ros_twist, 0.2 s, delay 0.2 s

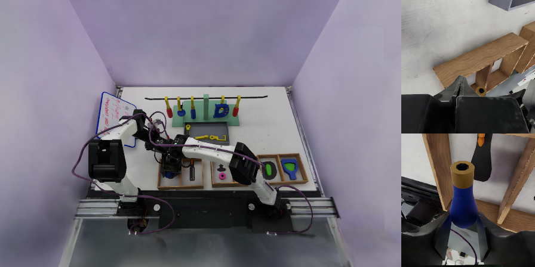R 134 167 84, -2 31 -95, 3 -95 -32, 35. L 261 204 78, 1 -57 -82, 2 -82 57, 0. Camera -165 7 950, 52 1 -86, 0 -100 -1

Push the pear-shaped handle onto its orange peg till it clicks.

right_twist: {linear: {x: 0.000, y: -0.002, z: 0.000}, angular: {x: 0.00, y: 0.00, z: 0.00}}
right_gripper: {position: 0.000}
left_twist: {linear: {x: 0.000, y: 0.000, z: 0.000}, angular: {x: 0.00, y: -0.01, z: -0.01}}
left_gripper: {position: 0.000}
